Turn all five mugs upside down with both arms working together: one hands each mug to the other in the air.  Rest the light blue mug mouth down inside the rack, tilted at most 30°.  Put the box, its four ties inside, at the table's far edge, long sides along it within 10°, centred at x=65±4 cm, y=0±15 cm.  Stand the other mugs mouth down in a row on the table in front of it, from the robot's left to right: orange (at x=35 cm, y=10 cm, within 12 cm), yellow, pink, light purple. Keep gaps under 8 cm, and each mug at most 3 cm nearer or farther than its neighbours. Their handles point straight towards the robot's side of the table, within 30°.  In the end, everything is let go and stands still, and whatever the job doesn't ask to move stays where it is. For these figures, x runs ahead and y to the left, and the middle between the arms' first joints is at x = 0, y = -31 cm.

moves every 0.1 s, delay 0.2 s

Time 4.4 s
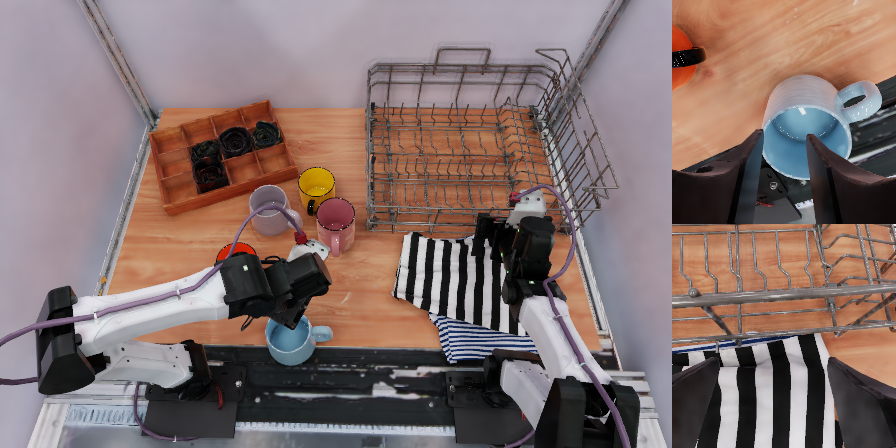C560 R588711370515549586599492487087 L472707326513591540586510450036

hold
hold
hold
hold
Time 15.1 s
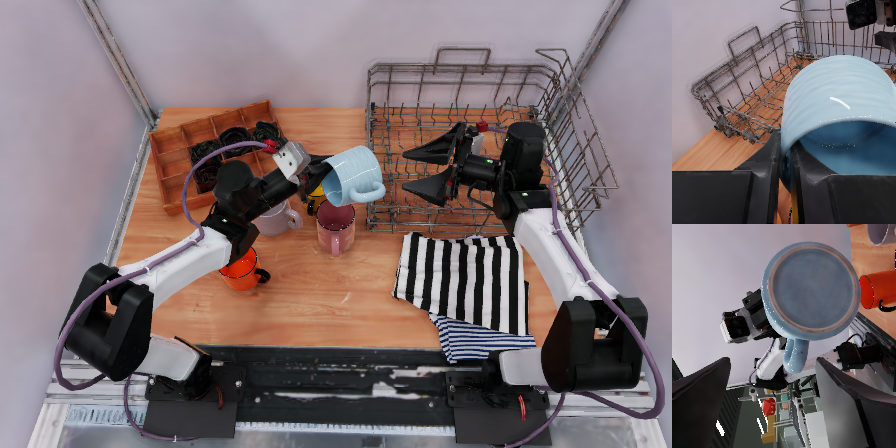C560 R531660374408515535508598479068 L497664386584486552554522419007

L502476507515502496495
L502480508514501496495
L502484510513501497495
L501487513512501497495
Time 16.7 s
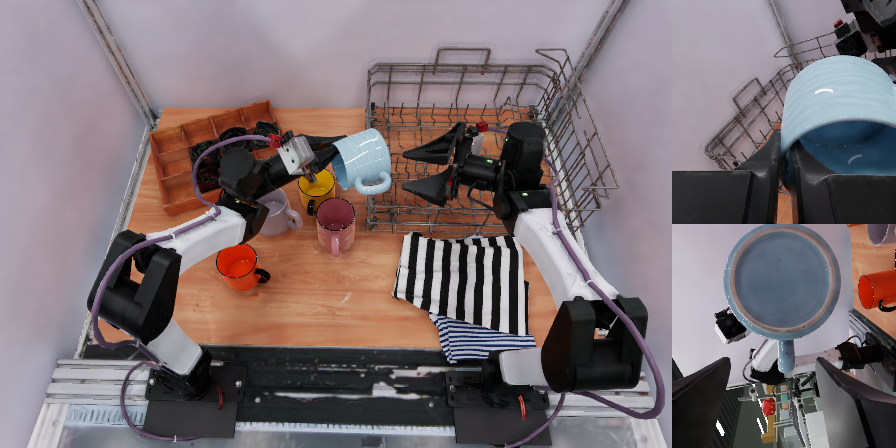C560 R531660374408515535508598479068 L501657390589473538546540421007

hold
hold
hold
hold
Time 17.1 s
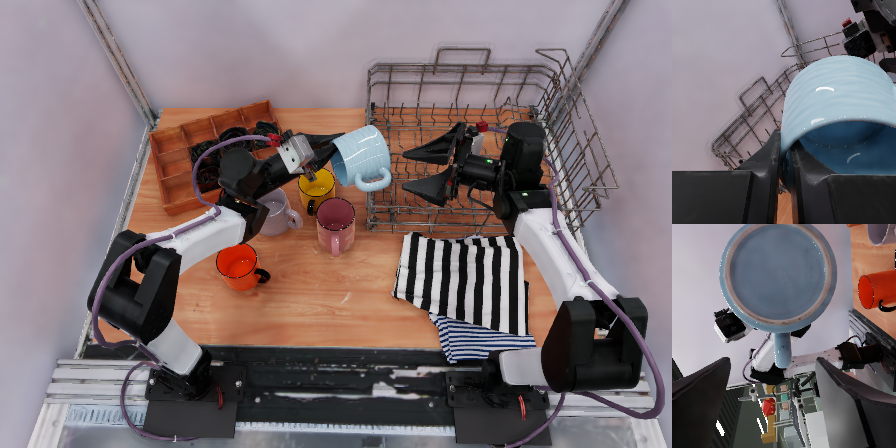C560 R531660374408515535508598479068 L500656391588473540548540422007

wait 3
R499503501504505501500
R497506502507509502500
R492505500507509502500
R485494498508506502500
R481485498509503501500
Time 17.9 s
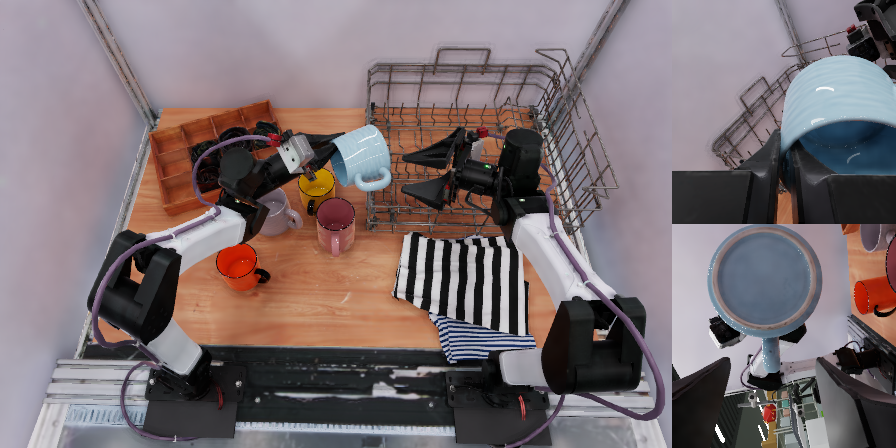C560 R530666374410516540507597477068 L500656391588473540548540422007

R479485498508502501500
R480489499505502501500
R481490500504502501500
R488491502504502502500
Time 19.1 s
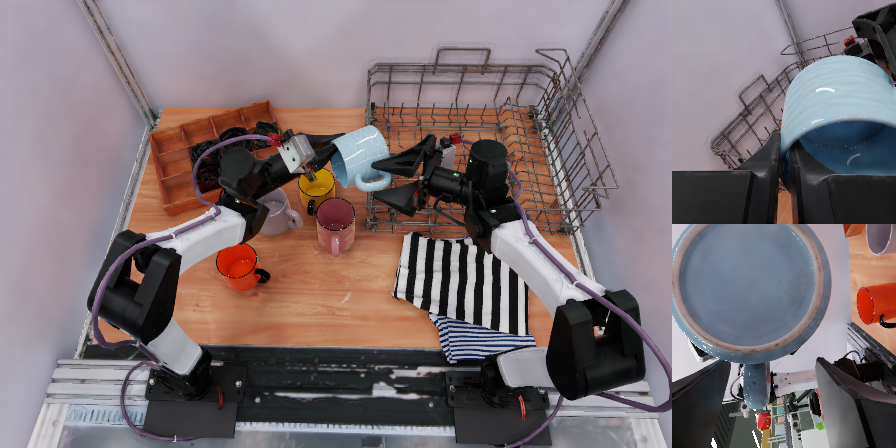C560 R517666373410515540508598481068 L500657391588473540548540422007

R495486502505500502485
R497486502505500502489
R499487503505500502479
R501487503505500502486
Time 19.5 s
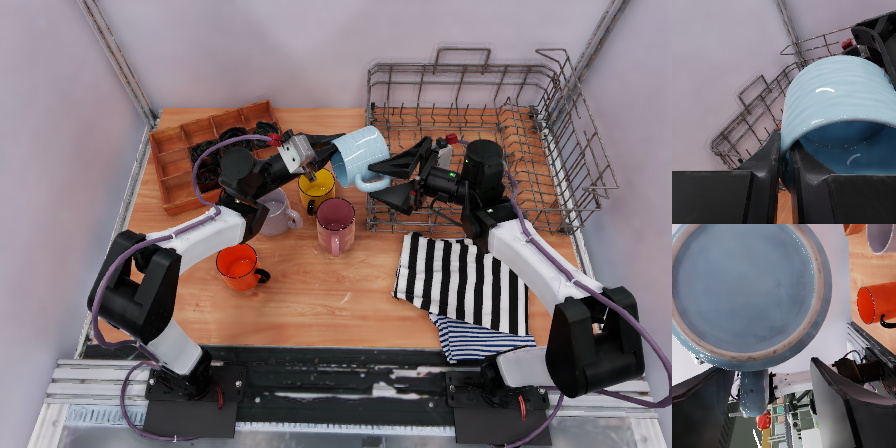C560 R516666373409515540508598481052 L501657391588473540548540421007

R501487503504501502460
R500488503504501502460
R499490502503500501470 L499498500
R500494501503500500484 L499496500
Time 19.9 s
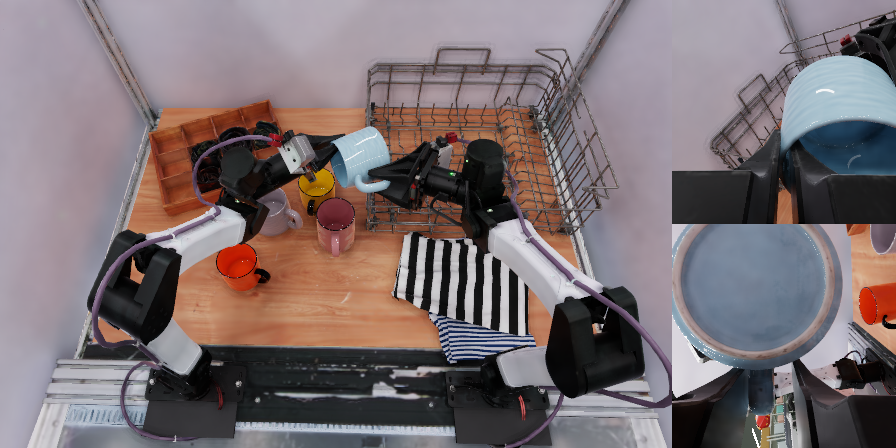C560 R516664373409513540506598482016 L501658391588475540547541422007

R500494502504500500485 L499496500
R500494502504500500485 L500496499
R500494501504500500490 L499496500
R500495501503500500490 L499497500
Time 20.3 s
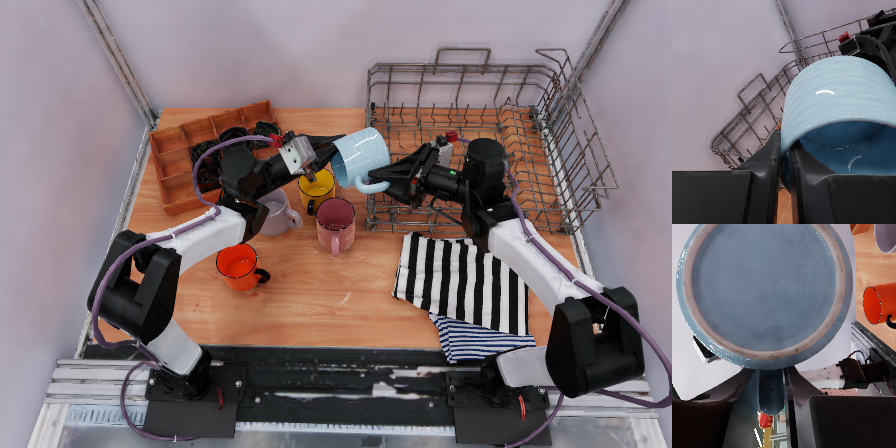C560 R516664373409513540506598482016 L501657391588474539547541422007

R500496501
R500497501
R500498501
hold
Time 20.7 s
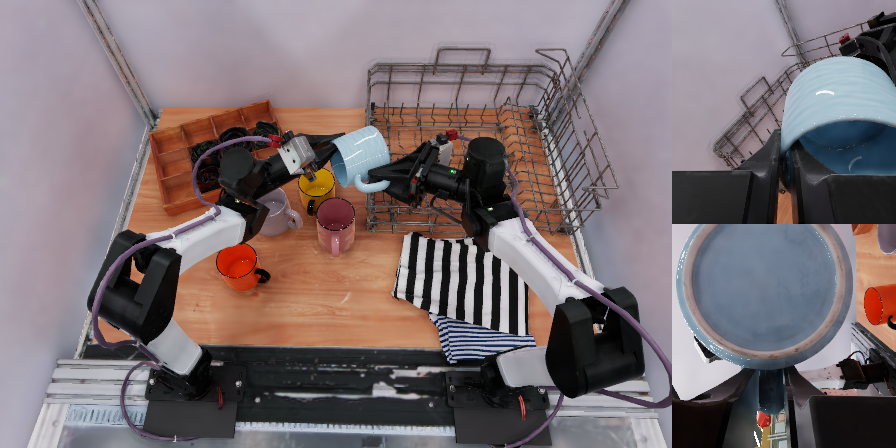C560 R516663373409512540506598483016 L500656391588473539548542423007

L500502500
L501502500
L501502500
L501502500
L500502500
L500502500
L500502500
L500502500
L500502500
L500502500498501500530
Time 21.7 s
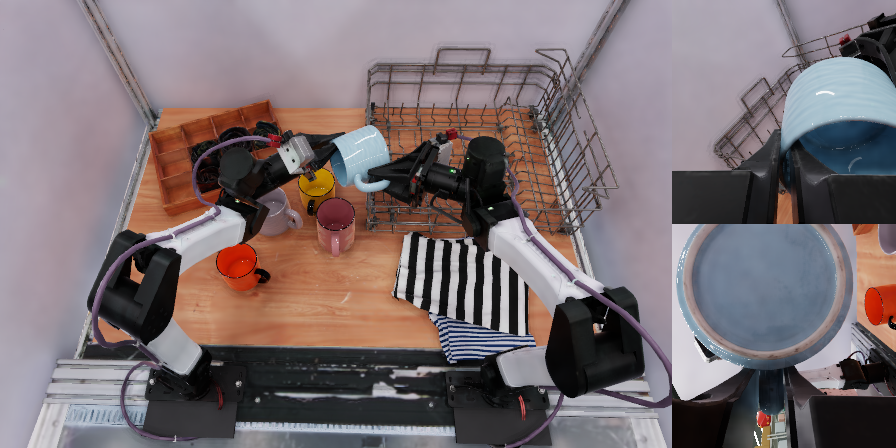C560 R516663373409512539506598483016 L500656391588473539548541422007

L500502500499500500530
L500503500501500501525
R500495498 L501511502503499504500
R500496497 L501513503504498505500
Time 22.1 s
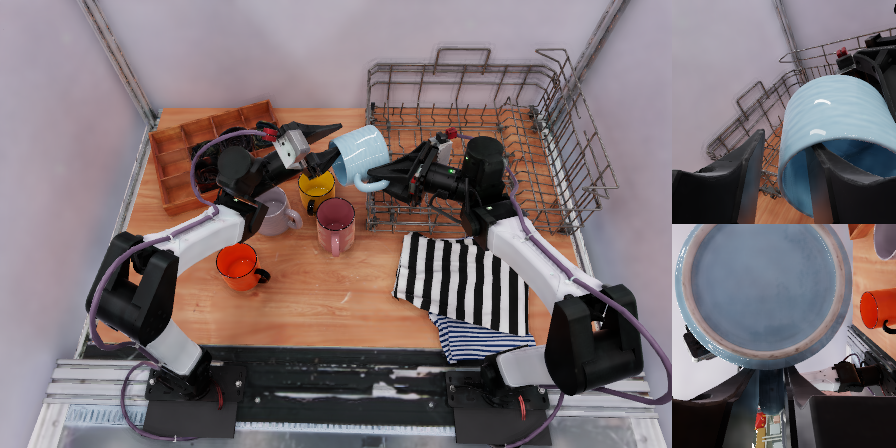C560 R516664374409513540507599486016 L500653390587470539548535420036

R500496497 L501513503504498505500
R500496497 L501513503504498505500
R500496497 L500513504503499505500
R500496497 L501513503501499504500
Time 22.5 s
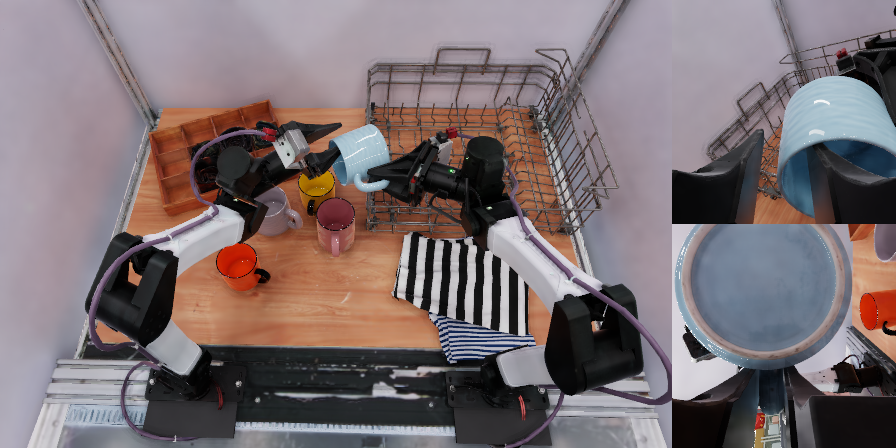C560 R516664374410513541507599485016 L500653391587470539549538421036

R500496497 L497515501499500503500
R500496497 L494516498498500503500
R505496499 L482519494497501502500
R509496502 L471518490497501502500
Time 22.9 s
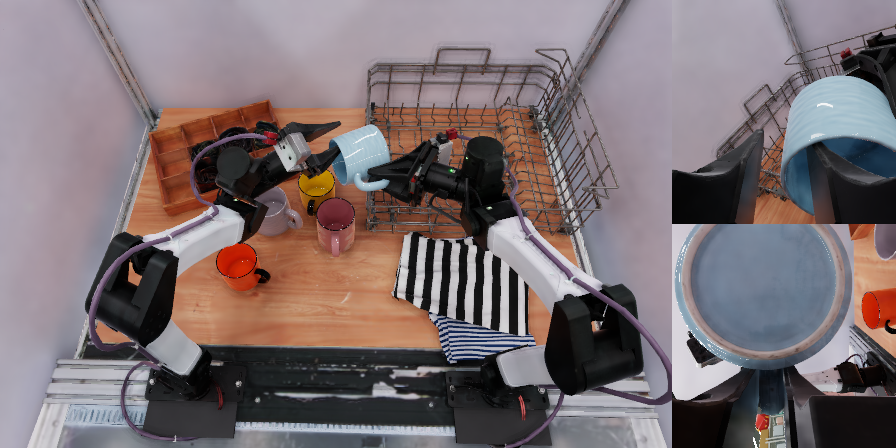C560 R516664374410513541507598482016 L500653390587470539549541423036

R518496506504499499490 L462517493494499501500
R525496509505499498490 L460513497492497500500
R521497508509496494490 L467515509487494499500
R512498506514493490490 L474523520481492499500
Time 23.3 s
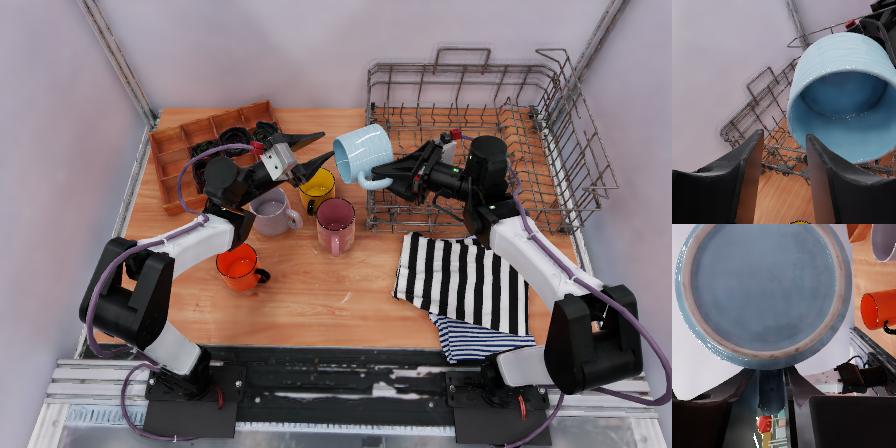C560 R520664376411514543506598482016 L489659390586473544551540424036

R502498501514491490490 L484525520481493499500
R499503500515489487490 L484531526477491499500
R501508500515489485490 L482534532475488499500
R501508501513491487490 L484531530477489499500
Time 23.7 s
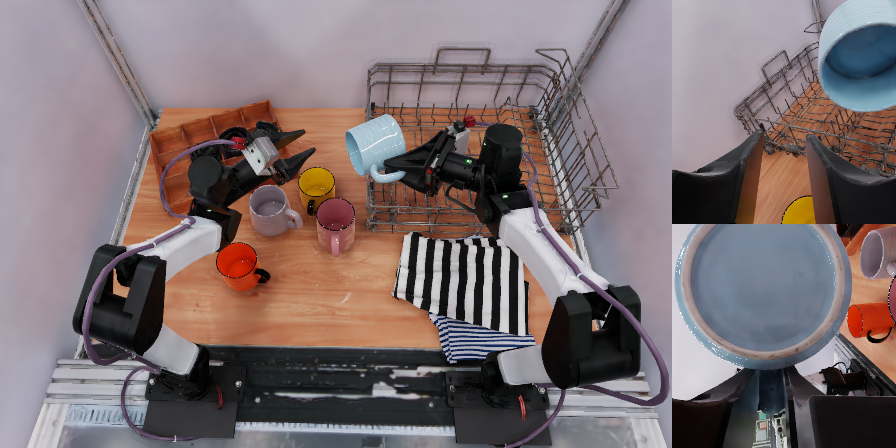C560 R523662378411516542515599493016 L482662394582477552557533425036

R502509501515490486490 L481533533476487499500
R503511500516489485490 L479536534475486499500
R503509500513490488490 L482531528478488499500
R504509500515488487490 L479534530476486499500
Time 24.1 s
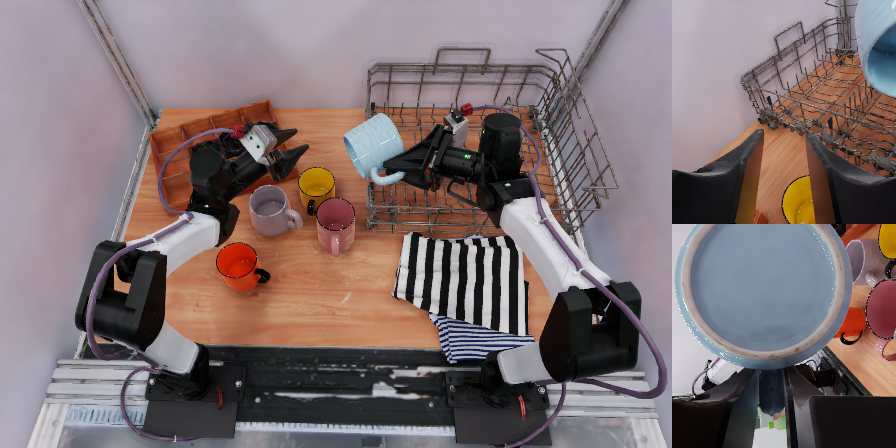C560 R523663379411523539528596507016 L477669402575486564566522428036

R504510499516487486490 L478537529475485499500
R503507499513488489490 L482530524479488499500
R504508499514487488490 L479534524477486499500
R506510498515486487490 L477537524476485499500
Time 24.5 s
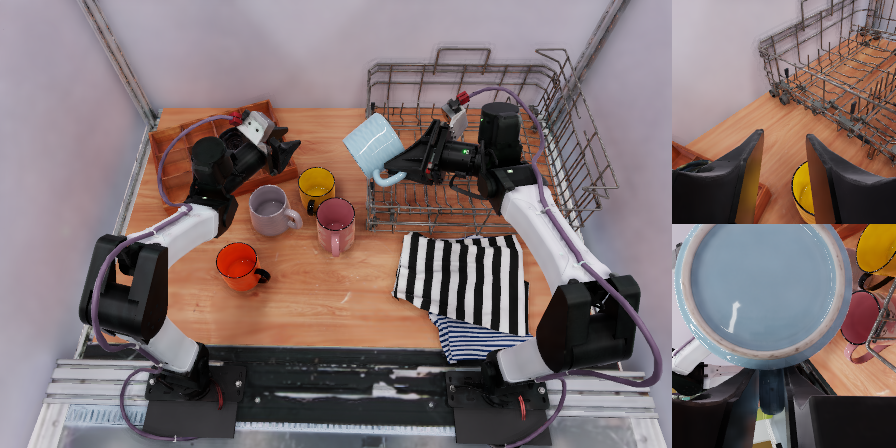C560 R524664381412529537539589522016 L471675410566497575575511435036

R508511501517484484490 L475539526474482499500
R511512501519483483490 L472541527472480500500
R513513501519483483490 L471543523471479500500
R516516501519483483490 L471543520471479500500
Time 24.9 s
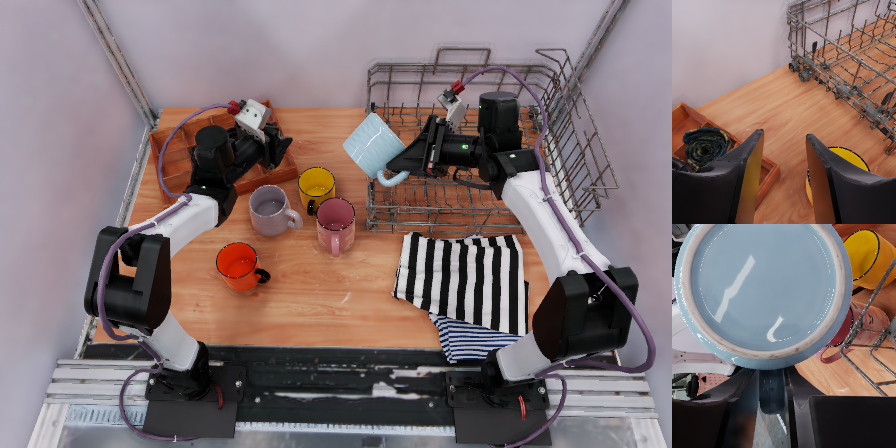C560 R526665383414537535549578540016 L465682417554511584584501446036

R518517503518484482490 L472542517471479500500
R520517505518484482490 L472541515471478501500
R523518507518484482490 L474539512472478501500
R525518506517484482490 L476536509472477501500
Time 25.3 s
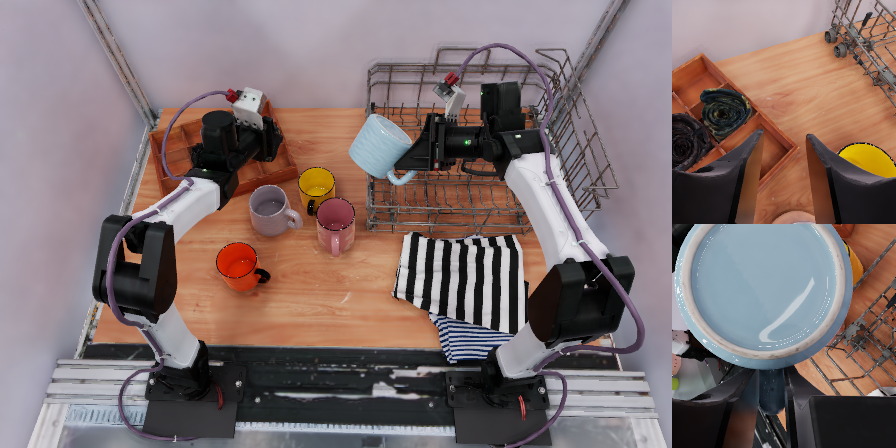C560 R531667385417546533555555562016 L457691424535533588594493466036

R527518506516484482490 L478535506472477501500
R528518505515483481490 L480533504472477501500
R529517503515482482490 L482532501473476501500
R529517502514482482490 L483532497473476501500
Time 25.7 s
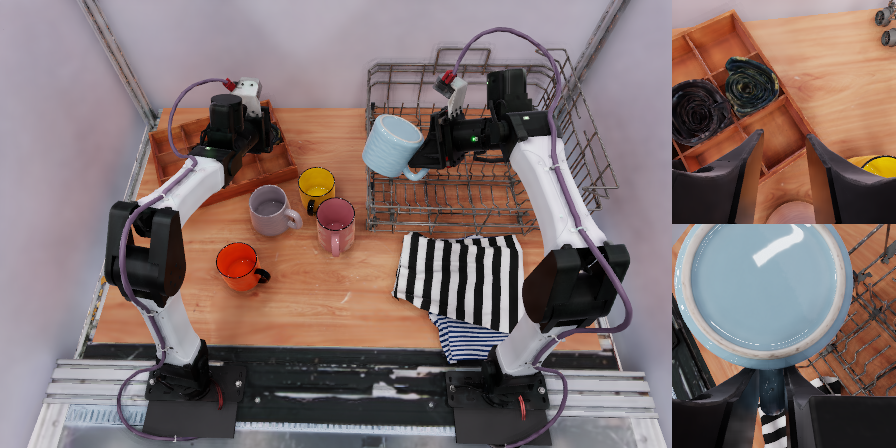C560 R538670389423554533556534575016 L452695429518548586598490485036

R529517499513481483490 L485532493473475501500
R529517498512480483490 L486532490474475502500
R523522496508482487490 L486533486475475502500
R516526494505485491490 L485533483477477503500
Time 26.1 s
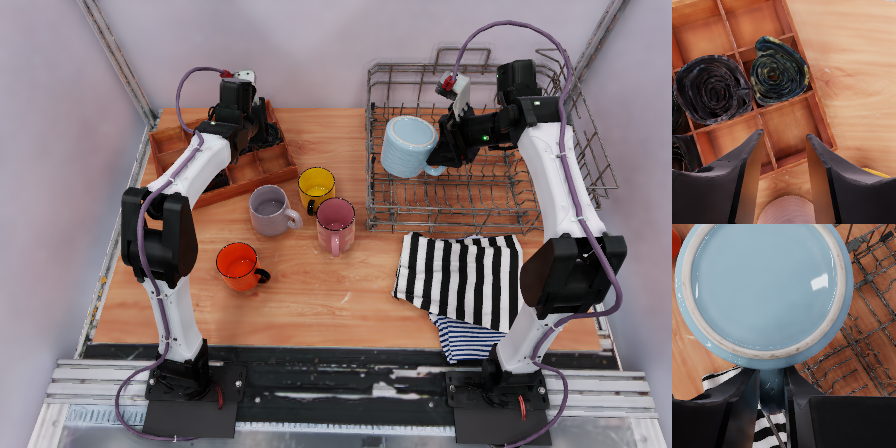C560 R547673392430563534550509586016 L447699432500563577599491508036

R509527492501488495490 L486530481479480503500
R502523491498491499490 L489528482484485502500
R499517490496493501490 L492525483487489502500
R498511491495495503490 L495523485490492501500
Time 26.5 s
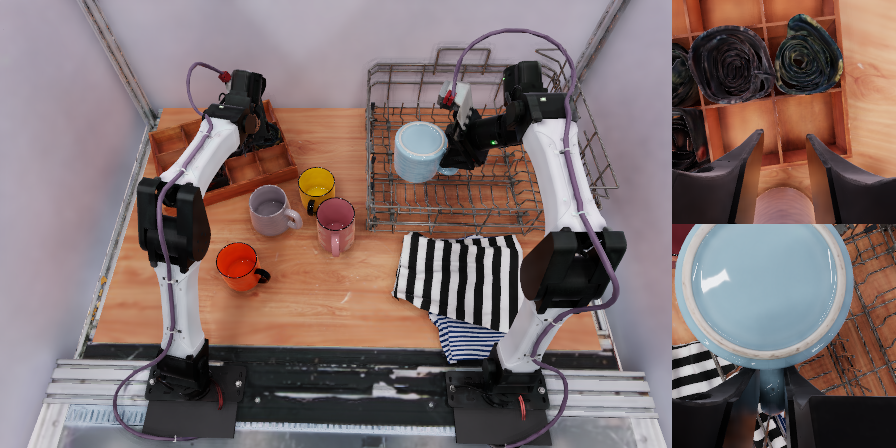C560 R552677393434568532541496591016 L444705431485574566596496526036

R497509491495496504490 L496521488492493501500
R497509491494497504490 L497520491493494501500
R496509491493497504490 L498520491493494501500
R496508491493497504490 L498521491493495501500
